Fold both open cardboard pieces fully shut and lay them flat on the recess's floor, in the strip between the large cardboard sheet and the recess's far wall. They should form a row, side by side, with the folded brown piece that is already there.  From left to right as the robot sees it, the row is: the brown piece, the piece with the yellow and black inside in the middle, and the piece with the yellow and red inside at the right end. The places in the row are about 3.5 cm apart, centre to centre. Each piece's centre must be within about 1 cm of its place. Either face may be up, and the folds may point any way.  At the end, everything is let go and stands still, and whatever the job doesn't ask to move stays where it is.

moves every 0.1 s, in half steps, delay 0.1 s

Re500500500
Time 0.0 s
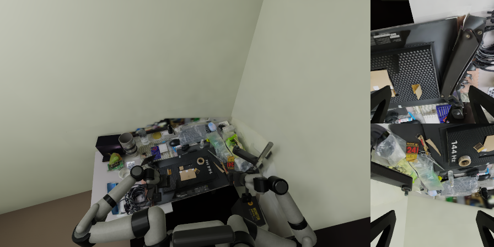C550 R566718341493582557400496494090e613712256 L456753336500600504400501491088e403687271

R502498504500502502500e500500502
R501498510499504506500e502502504
R500500516499508508500e501502508
R502500520499510510500e501502510
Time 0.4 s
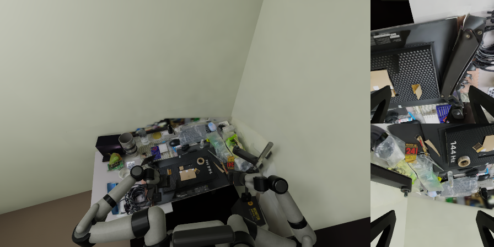C550 R566718342493582556400495495090e614712257 L456753336500600504400501491088e403687271

R501500524497510512500e503504512
R501500528496512516500e502504516
R501500532496514516500e502504518
R500500536496514518500e502504520
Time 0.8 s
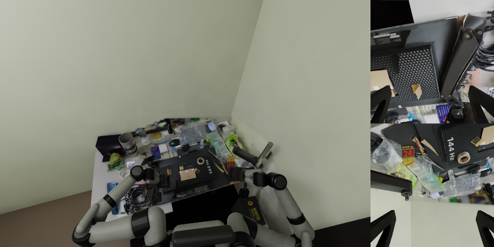C550 R566720347489584554401486503090e614713260 L456753336500600504400501491088e403687271

R498500540496516520500e504504523
R498500542496518520500e503504524
R495502546494518519500e503502526
R493502548494518521500e503502530
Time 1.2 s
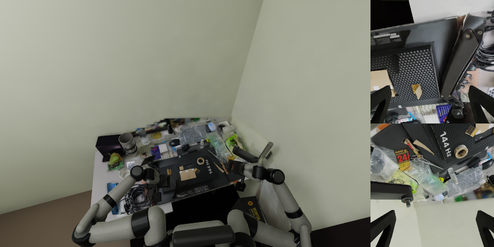C550 R565722354484585550405473515090e615713265 L456753336500600504400501491088e403687271

R491500549494518521500e501502530
R491502549494518521500e501500530
R487502551494520521500e501498532
R485504551492520521500e500498534
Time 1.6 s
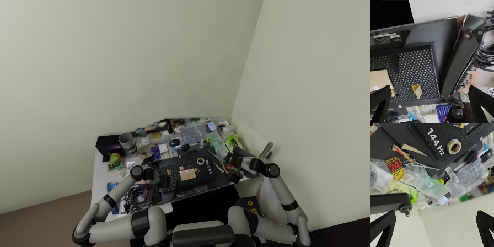C550 R563724364477586546413461529090e615713271 L456753336500600504400501491088e403687271

R481506550492520521500e498498536
R479504548492520519500e498496536
R477506546490520517500e498492536
R471508545490518517500e496490538
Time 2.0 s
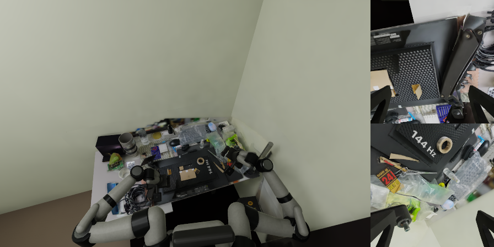C550 R558728372471586541424453545090e615713278 L456753336500600504400501491088e403687271

R469508543492518515500e496490536
R470508539491520513500e494488536
R468510535491520511500e494486536
R465512530491518509500e492484533
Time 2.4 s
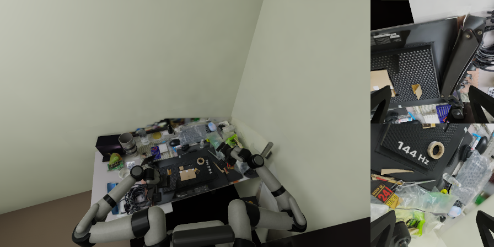C550 R551733379468587536435452559090e614710286 L456753336500600504400501491088e403687271

R463514524491518507500e492482533
R464514520493516505500e491480531
R466514515494516503500e491478529
R467516511494516501500e489476529
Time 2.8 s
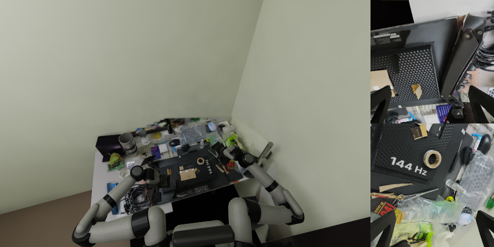C550 R543739381468589532445455571090e612707292 L456753336500600504400501491088e403687271

R469516505494516497500e489476527
R472516501494514495500e489476525
R474516497496514496500e490474523
R479516494499514494500e490474519
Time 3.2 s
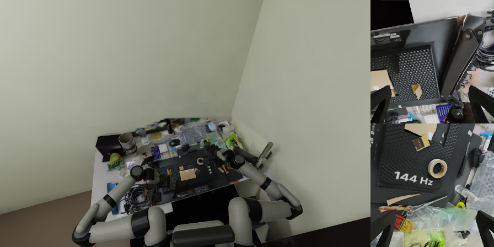C550 R536746380473592528452462579090e610702297 L456753336500600504400501491088e403687271

R485516490499512492500e490474517
R485516486499510492500e488474515
R491514487501510490500e488472515
R497514486503510488500e489474513
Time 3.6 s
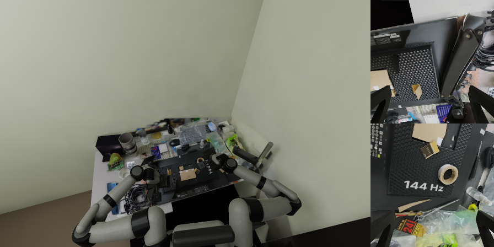C550 R533752375481595525456469584090e608697300 L456753336500600504400501491088e403687271

R501512486503510488500e491474511
R502512484503510488500e491476509
R506510485505510488500e491476507
R509508487505508490500e493478505
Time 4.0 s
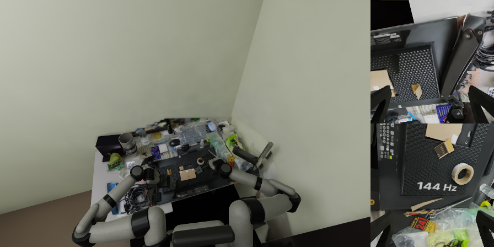C550 R533756369491596525459473587090e606692302 L456753336500600504400501491088e403687271

R511506487505506490500e494480503
R511504489505506490500e494482503
R511504489505506490500e494484503
R511502493507504493500e494486503
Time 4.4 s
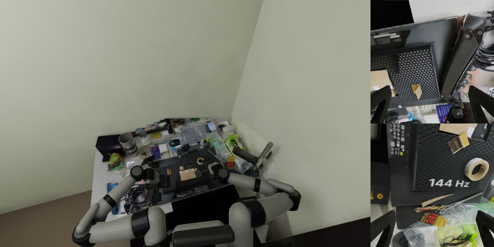C550 R536759364500597526461476589090e605688302 L456753336500600504400501491088e403687271

R510500497505504492500e496488502
R508500499505504494500e496492502
R506498501e498494502
R504500500e498496500
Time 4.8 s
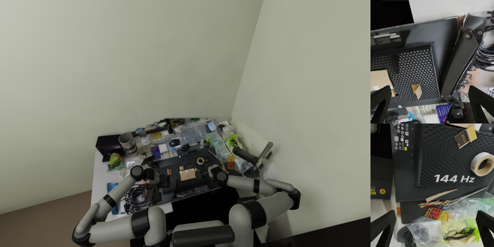C550 R537760362504596528462476589090e604686303 L456753336500600504400501491088e403687271

R502498504e500498500
R502498504
R502498504
R502498504
R500498504
hold
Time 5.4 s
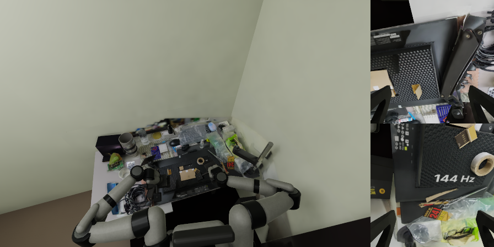C550 R537760362504596529462475589090e604686303 L456753336500600504400501491088e403687271

R493510509498512504494
R484522516495524508494
R472532515491532513490
R469536509488532515494
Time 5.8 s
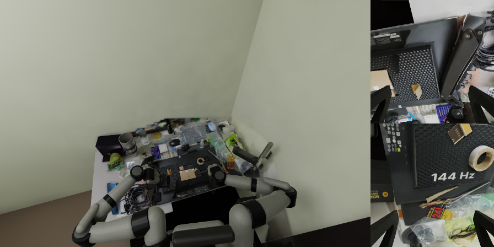C550 R536762365505596528474474593082e602689306 L456753336500600504400501491088e403687271

R471538511488532515490
R471538511486532515494
R468538513488534515490e463552526
R468536513488534515493
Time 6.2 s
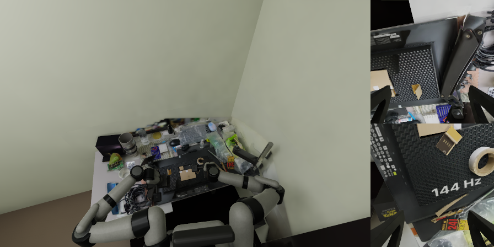C550 R532768369501598521499479598069e596701311 L456753336500600504400501491088e403687271

R467536513490532515490
R468536515490532515494
R469540509488532515490
R469538511488534515493
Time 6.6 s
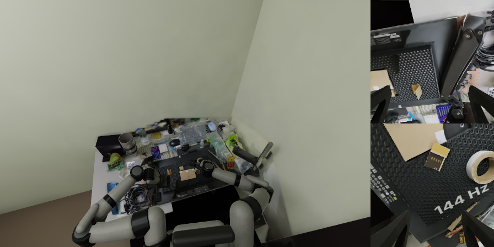C550 R527774373496599516525486596055e588712315 L456753336500600504400501491088e403687271

R469534511488534515490
R469534509488532515494
R473530505489530513491
R478524502491526513495
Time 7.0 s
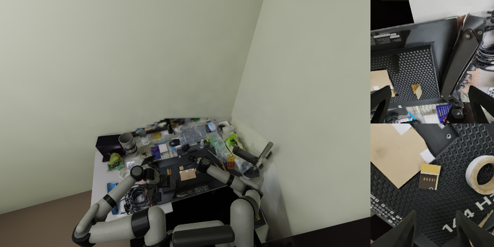C550 R522780376490599511548495588042e581722316 L456753336500600504400501491088e403687271

R484522502495514508500
R489524505498504502500
R492524503
R494516501
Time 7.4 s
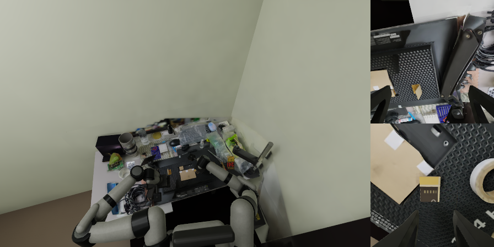C550 R520784378487599509557500582038e577725317 L456753336500600504400501491088e403687271

R496512502
R498514500
R498518500
R498518498
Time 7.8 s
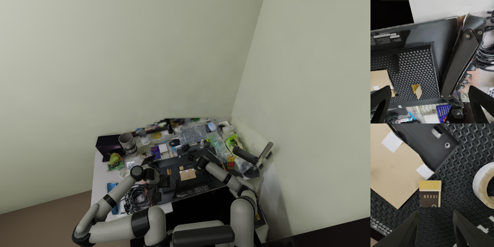C550 R519786378487599509556500583038e576725317 L456753336500600504400501491088e403687271

R498516500e502496502
R498514500e502494504
R498506498
hold
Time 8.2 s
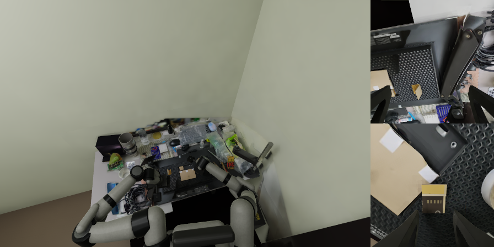C550 R518789377487599509556500583038e576726317 L456753336500600504400501491088e403687271

hold
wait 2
R496508498
R494512495
R495514493
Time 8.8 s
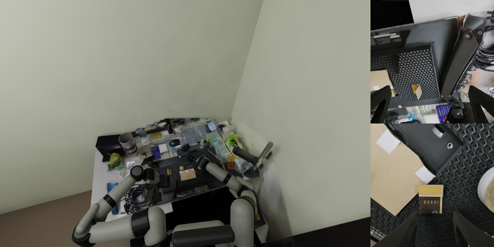C550 R519789378487599510556499583038e576726317 L456753336500600504400501491088e403687271

R495510493
R496510496
R498512498
R498516498
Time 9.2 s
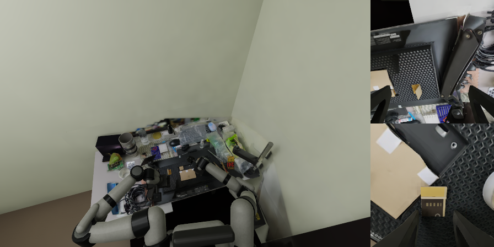C550 R518791377487599509556500583038e575727316 L456753336500600504400501491088e403687271

R498514498
R498508498
R498504500e502494502
R498504500e502494502
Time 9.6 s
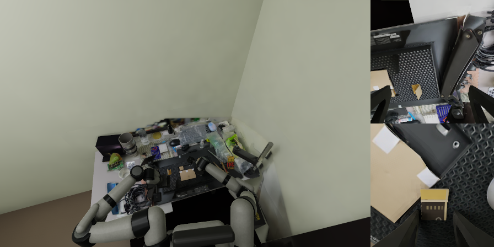C550 R518792377487599509557500582038e575727316 L456753336500600504400501491088e403687271

R500506498
R500504498
R498504496
R498504496
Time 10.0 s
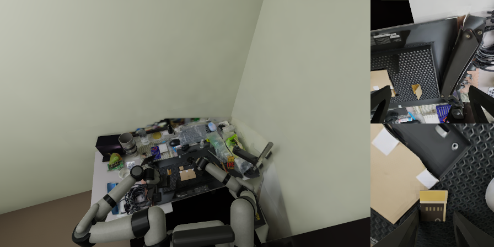C550 R518792377487599510556499583038e575726317 L456753336500600504400501491088e403687271

R500504496
R498504496
R498502498
R498502498
R498504496
R498502498
R498504498
R498506498
R498506498500502502482
R498508496500502502482
R504508498500502500490
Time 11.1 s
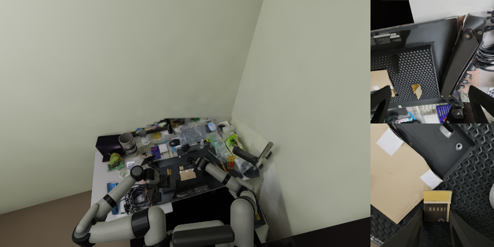C550 R517792377486599509556501583028e575727316 L456753336500600504400501491088e403687271

R506506501500502498495
R506506503500500498495
R506506503500500498495
R508492503502492496505
